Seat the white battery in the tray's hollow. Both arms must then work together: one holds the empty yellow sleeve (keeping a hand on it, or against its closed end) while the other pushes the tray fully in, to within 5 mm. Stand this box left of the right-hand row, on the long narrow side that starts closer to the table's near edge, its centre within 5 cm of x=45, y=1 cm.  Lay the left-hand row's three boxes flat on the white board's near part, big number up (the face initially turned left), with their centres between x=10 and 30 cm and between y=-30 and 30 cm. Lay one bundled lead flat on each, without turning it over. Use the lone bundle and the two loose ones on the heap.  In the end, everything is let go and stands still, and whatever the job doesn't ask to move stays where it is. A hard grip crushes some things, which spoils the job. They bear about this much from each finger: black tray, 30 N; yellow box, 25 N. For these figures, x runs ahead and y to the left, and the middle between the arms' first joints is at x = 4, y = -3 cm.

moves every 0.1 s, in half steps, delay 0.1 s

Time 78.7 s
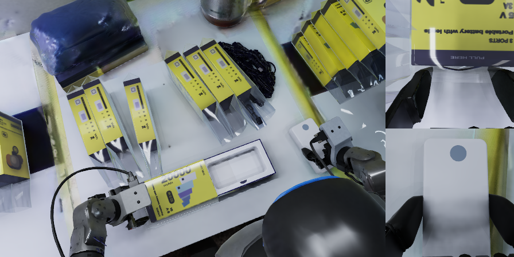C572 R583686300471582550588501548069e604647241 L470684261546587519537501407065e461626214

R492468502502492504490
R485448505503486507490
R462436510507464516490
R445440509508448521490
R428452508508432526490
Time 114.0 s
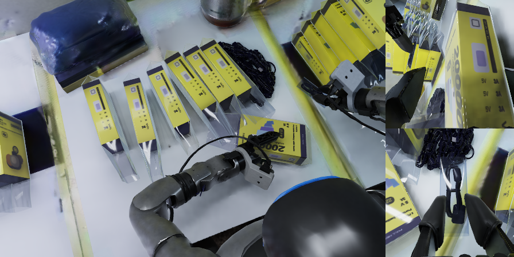C572 R580663327446571546565500576023e614613267 L553676297586529541490590458082e480644257

L491500460
L490500454
L491498453
L492502470
L493506484
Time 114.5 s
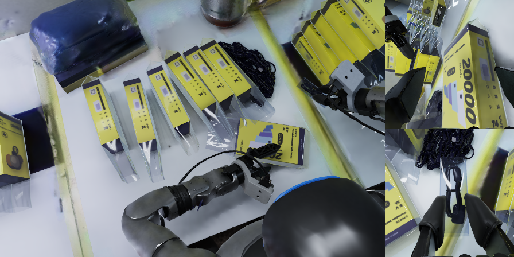C572 R580663327446571546565500576023e614613267 L552675289587528541491590458082e477645252

L496506495
L495508497
L494510499
L494510499
L496508500
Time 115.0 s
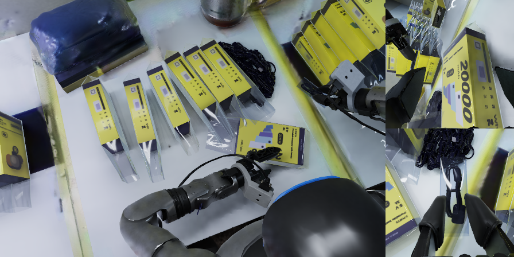C572 R580663327446571546565500576023e614613267 L552674287587528541491590458082e476645251

L497506501
L497504501
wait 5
R477506477494490499490 L495482501492496502500
R454512456488482497490 L487466502482492503500
R428520426486468496490 L464442513472478500500
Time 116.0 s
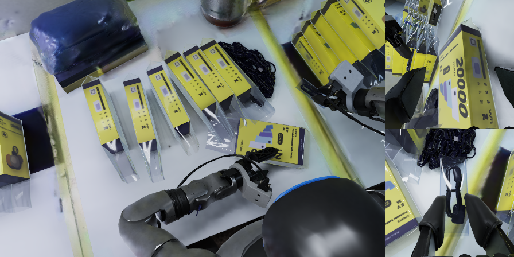C572 R578664325445572543563501578023e614613267 L550675287585532541488589455082e475644251

R416524410488462497490 L444432523466466498500
R418522392496458495490 L422434533464454495495
R427516384503458495490 L409440539463446492495
R446518412507468497490 L400450543465440488495
R456518446510478499490 L397454543468438488500
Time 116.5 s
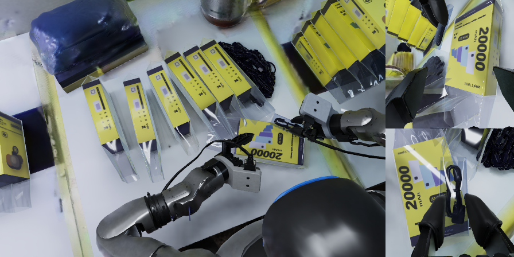C572 R562668305439576522539504592023e614612267 L534664293570544556507574433077e467638245

R473530472505488499490 L394458541472438485500
R483534478 L388462543475438483500e484488465
R492536486e499528506 L384466538477436479500e487492464
R498540487e503538499 L383464535480436479500
R503536488 L377464534483434478494
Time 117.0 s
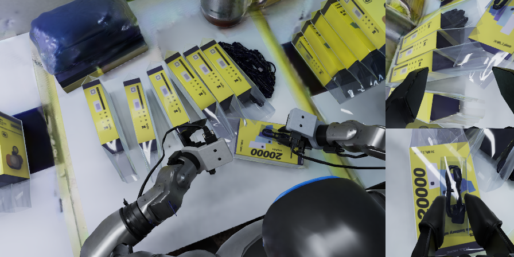C572 R556672302436574522531499595023e613614269 L510658300545552572548554431076e462634237

R504526489 L377472531484432476494
R503516490497500498518 L373478525485430475495
R500506493499500502518 L371480521488428474500
R497496493499500502512 L370486515491426472500
R497486493 L369490513494426471500
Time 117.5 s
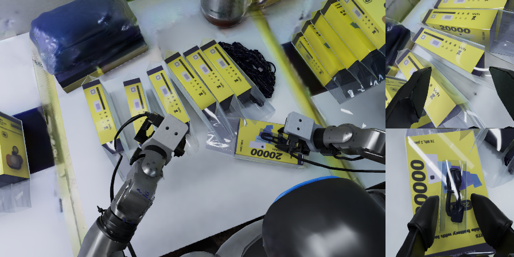C572 R557676301438575521532500595038e613617269 L485654305515557581585535460069e461634233

R495470497 L372496507497426470500e516532505
R495458497 L370498506500424469500e520534514
R492454514498508508500 L379506504501428471500
R487452530499514513500 L380508503502434473500
R489476557499528518500 L402510509506446478500
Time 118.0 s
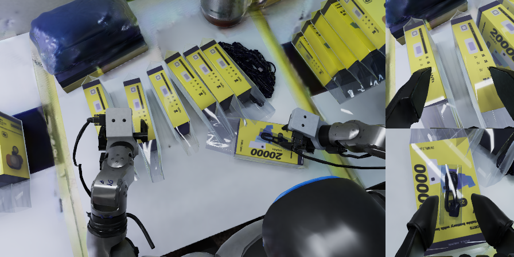C572 R558670302438575522534500594039e613612269 L460656307484560579599513510069e464640235

R496502570496538519500 L417510513508454484500
R505520589496550519500 L442508519506470490500
R514530597492558516500 L457506521505480496500
R514528594489558507500 L475500515503490499500
R507514593491554504500 L489498510
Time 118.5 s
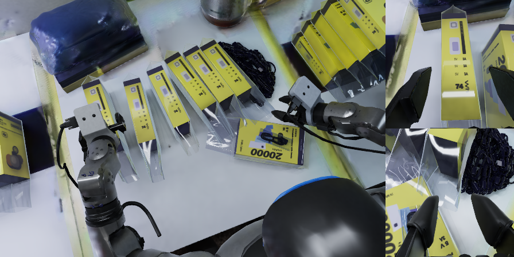C572 R555667322437564545561505579039e611620274 L447660309470561574593502535069e466641238

R495518574490542501500 L495492504
R491524562492530498500 L497490505
R485528549495518497500 L497490505
R482528543498510496500 L497490505
R490522524498504496500 L498492503
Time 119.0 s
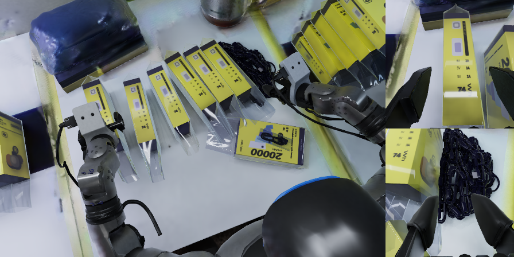C572 R551670337448564557579510561039e603630282 L446660310470561574593502536069e466641239

R498510511 L499494502
hold
R494496499
R494496499
R493496500
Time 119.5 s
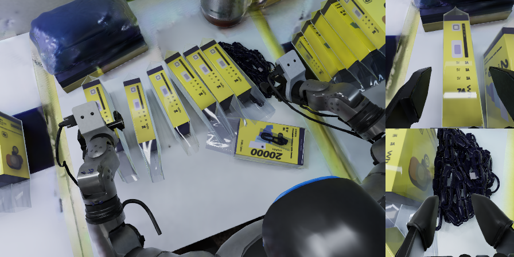C572 R551672339450566557580510559039e600632284 L446660310470560574593502536069e466641239

R493496500
R496498500
hold
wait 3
R487516506 L492514516497498498500
R474532512 L484528535490496497500
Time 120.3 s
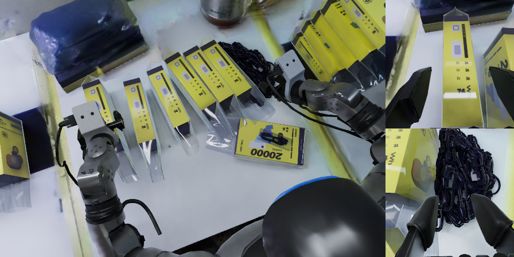C572 R550672339450565557580509560039e599633285 L446659311470560574593502536069e466641240

R474540517501498498500 L479546539489496496500
R481542516 L484560530486496496500
R489536514 L488556521490496497500
R490530513 L491546518494498499500
R495518509 L494532510496500500491
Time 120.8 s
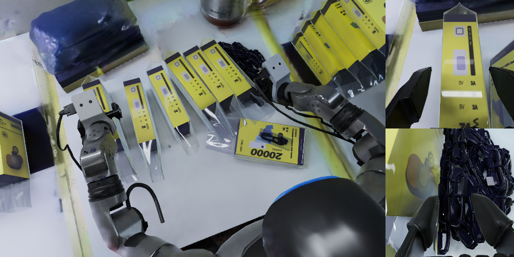C572 R545680342449565556579509561039e594637287 L443666318469564570592501539069e468638247

R498510508 L499518506497502501491
R500504504500500500491 L502510504499502502482
R500502500500500500491 L503506502500502500482
R498502496498498499482 L503504502500500500482
R496502495498498499482 L502504501499500502482
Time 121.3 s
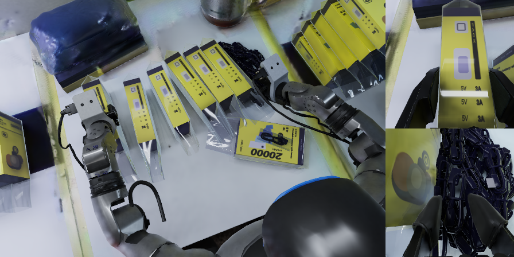C572 R544682344450565557579509560028e592638287 L442669319470565570592501538045e468638249

R499504497498498499484 L500504500499498502482
R498502499500500500485 L501506498497500501491
R498500499499500502491 L501504498497500501491
R498500499500500500491 L501504498498500499491
R498500499500500500491 L501502498
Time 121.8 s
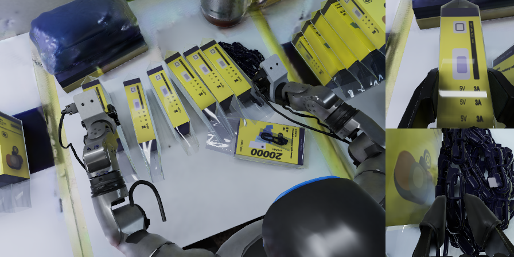C572 R544682343449565556579509561022e592638287 L442669319470565570592502539043e468638249

L501500498
R500492500 L501468498
R500484500 L501436498500500500490
R507460497500496500490 L503398490503508511490
R512438496500494500490 L506364494513516522490
R519428472502480501490 L515368486522532537490
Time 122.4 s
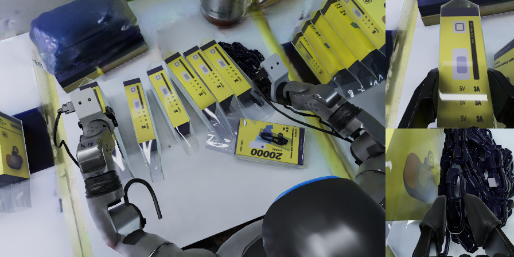C572 R545679342449566555578508562022e594636287 L442663316468568566593507537043e466636247

R518432443499468502490 L530394476526544546490
R516436419502458504490 L542422465526556553490
R509438407505454503490 L553422466531562553490
R501438417511454502490 L556418466536562552490
R492434428514456504490 L562414467538560549490e500482402
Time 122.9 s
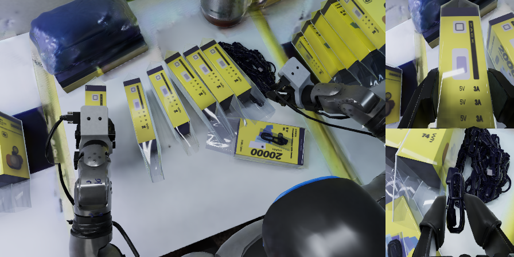C572 R552667329439568541560506580022e605624281 L447652305475554580594535506043e461632229

R488446442512462503490 L573422464535560542490e508486412
R491454453512468500490 L575418461535558539490
R488466477509482501490 L586420454532558540490
R494480494506492501490 L599426447529558538490
R496490502 L612438446524560533490
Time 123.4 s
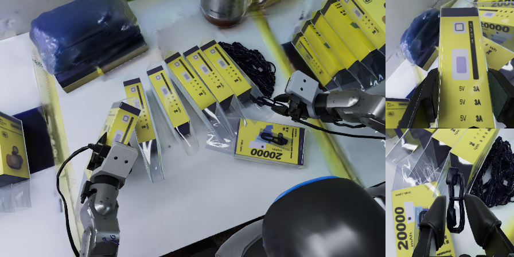C572 R551658318431566529539500592022e610612276 L462647292501541591579556475043e463629209

R501494505 L617450444521560531490
R503496507 L614472449516562528490
R503496507 L612488453512564526490
R504498505 L601510463510568522490
R502498504 L594526468508568519490
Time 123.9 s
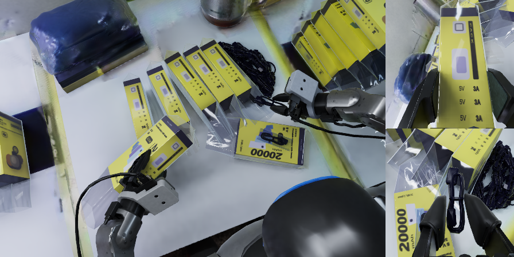C572 R550658318430565529539500592022e610612276 L485643281534537586550570450043e469628199

L583546475505570515490
L571554479504566512490
L561568480508564510490
L556580477512560507490
L543586475519550504490
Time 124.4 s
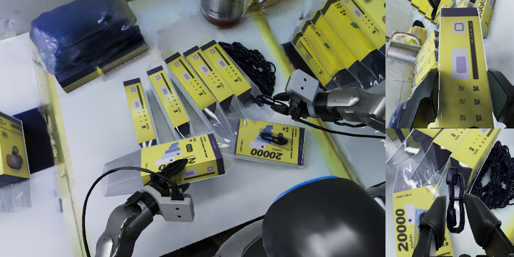C572 R550657318430565530539500592022e610612276 L500654278566540563511578438043e466631206

L537588469522540502490
L525576470523526500490
L514558476524516498490
L509538482521508496490
L505526487519504495490
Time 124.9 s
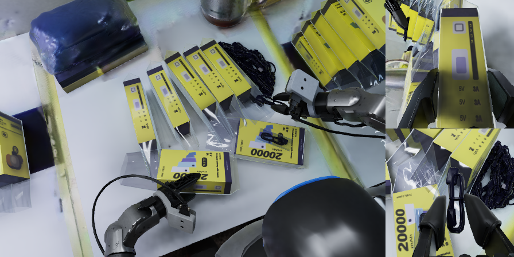C572 R550657318430565530539500592022e610612276 L505673274578535552495586449043e471644212

L500508496515502495490
L500504496509502496490
L499500497504500498539
L499500497502498497539
L498496499502498497528
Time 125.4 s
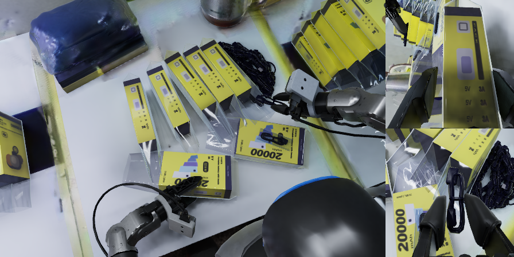C572 R550657318430565530539500592022e610612276 L505676273579530553495590456064e474648212

L499494497502498497508
L501494498
L500492500
L501492498
L503494499
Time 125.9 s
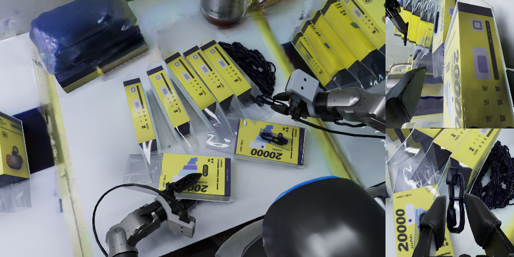C572 R550657318430565530539500592022e610612276 L505676273579530554495590457082e474648212

L503496499
L501498494
L502498489
L500498472
L499500460
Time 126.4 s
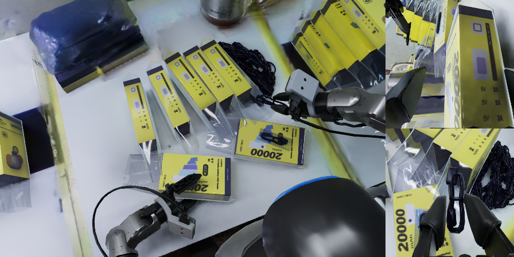C572 R550657318430565530539500592022e610612276 L505675272579528555498590457082e474647211

L498502450
L497500451
L496506467
L498508485
L499508495
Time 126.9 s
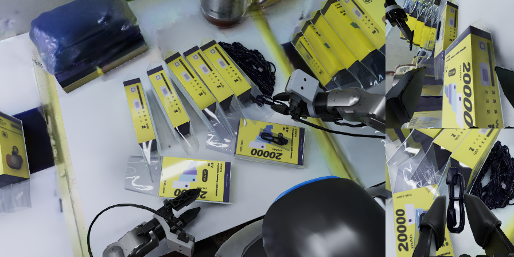C572 R550657318430565530539500592022e610612276 L505674264579526555498591459082e476645204

L500508496
L500510496
L498510496
L498510496
L499506497
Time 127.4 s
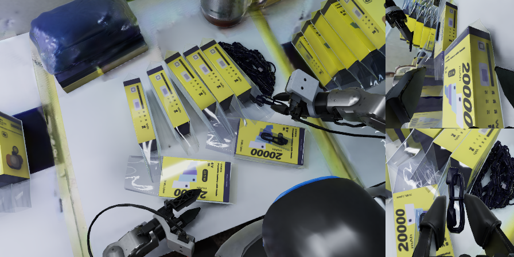C572 R550657318430565530539500592022e610612276 L505674263579527555497591459082e476645204

L499504497
hold
hold
hold
L498488499491500499500
L497474498486498501500
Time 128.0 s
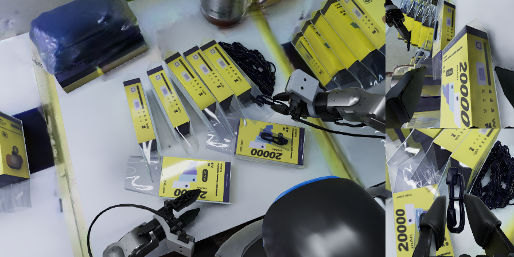C572 R550657318430565530539500592022e610612276 L505675263579529554496590458082e475644204

L493452503474490496500
L488440512468480490500
R477510479499498502490 L476440525463466485494
R455518462498494503490 L467444536460454481495
R426530433495488504490 L454450549464444478495
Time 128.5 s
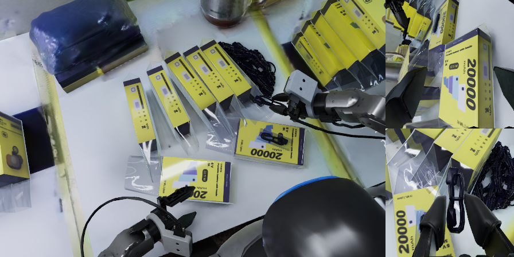C572 R548658317429564529539500592022e609615277 L501667263573540555505577437078e469632201

R416538419496486502490 L450456556466440475500
R405542401497482501490 L446464563470438473500
R405542394498480499490 L446470568474436470500
R410534390499478497490 L446476570476436470500
R414528386499476495490 L447482569478434471500
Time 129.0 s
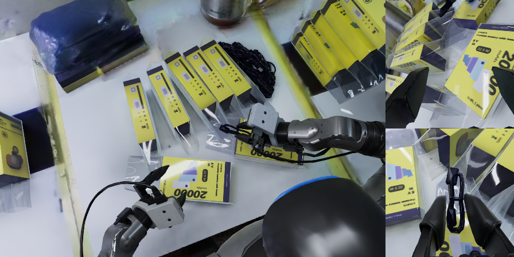C572 R526664299423560520527503596022e600631283 L491659274552544573549554432075e466624201

R426526390502478489490 L451484571480432472494e487518530
R436526397504478486490 L453490567481430473494e486526538
R450536416503482488490 L458498563480432472495
R463544438503488488490 L460508555477432472500
R476548467503494490490 L462512552477434472500
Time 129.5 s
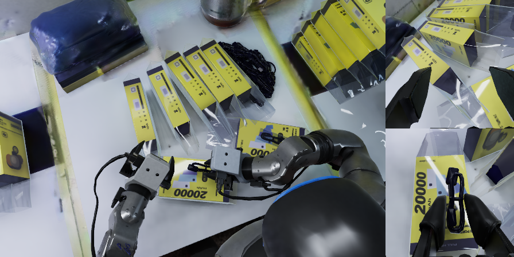C572 R509668279423563509513502599022e580645288 L481655291520545587587533463068e463628210

R479544480505494496490 L466518545477434472500
R491538492 L467520543479440473500
R492528490 L467518543481444477500
R493514491501498503519 L467518543484450481500
R496504491499498502519 L469516544488452481500
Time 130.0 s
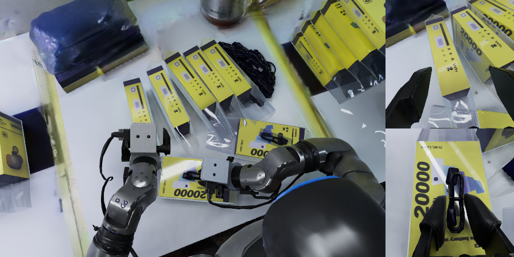C572 R507677277425566509512500599024e576649286 L475656302491554584599511504068e463638227

R497498489499496502513 L469514544492462486500
R498496487 L471514545496470491500
R499480490 L476506532499482497500
R499462490 L485498521503490499500
R505446503499500502500 L488490512503494502500
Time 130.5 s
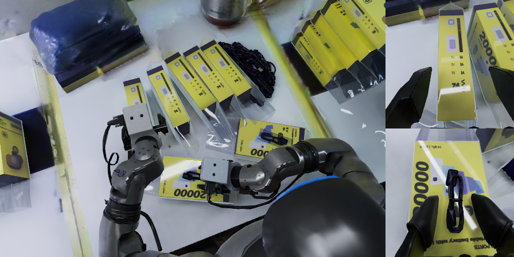C572 R506676277425566509512499599039e577648286 L472661310479561576597502526068e467642238

R511440513499504502500 L493484512505498503500
R531446553496512502500 L496482511505498503500
R550452588495520501500e565446525 L496482511505500503500
R562460611494526506500 L494482510505498503500
R559460612492526509500 L496488507
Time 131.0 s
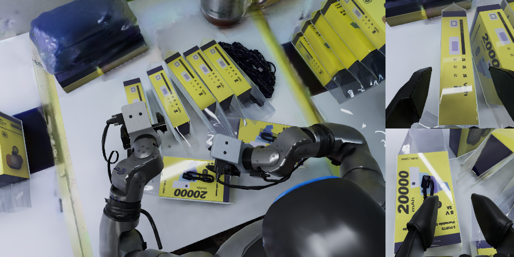C572 R513666289427566516522500598039e582641290 L471660311477561576596502527068e467642239

R566468619495530509500 L495492504
R568466624497532510500 L498494503
R575470624497536512500 L499496502
R583472626498538511500
R585476630502540513500
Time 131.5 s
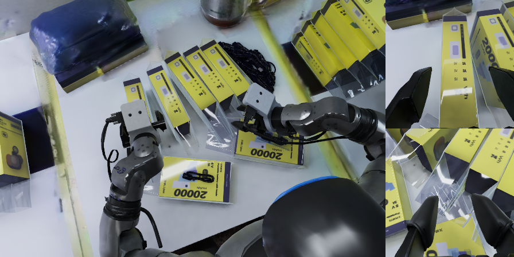C572 R530661313430565529545508589039e597631287 L470659311476560576596503528068e467642239

R584480632502540513500
R570498633504540509500
R556512632505538508500
R525532615507530504500
R505550601505526499500
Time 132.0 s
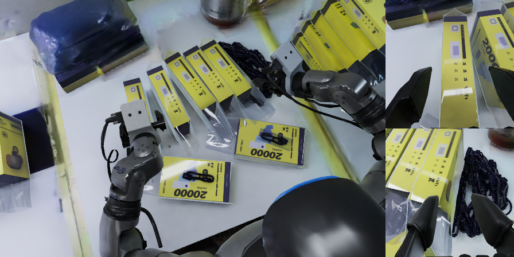C572 R543661339436559548567513573039e598630287 L470659311476560576596503528068e467642239

R487548581508516495500
R480546565506512494500
R485532552506508494500
R485522540505504496500
R494508526
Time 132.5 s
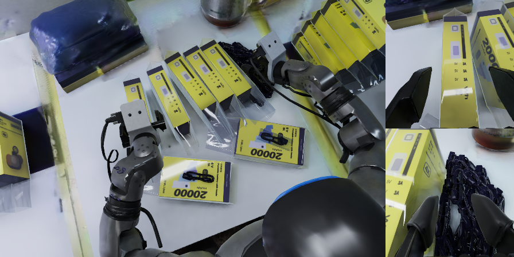C572 R539672354442559556574511566039e586635293 L470659311476560576596503528068e467642239

R497502512
R500492507
R497490505
R495490504
R495488504
